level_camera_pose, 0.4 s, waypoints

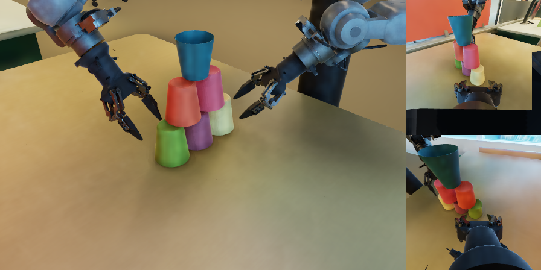R -112 428 638, 57 79 -24, -38 -1 -93, 83. L 82 441 742, -76 64 -6, -8 0 100, 89. Camera 496, 0 58 82, 100 0 0
R472607410557579476462499407083 L521610435424564494492500600089

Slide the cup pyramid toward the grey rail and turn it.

R483620406558579481469500405083 L508620435424564489485499599089
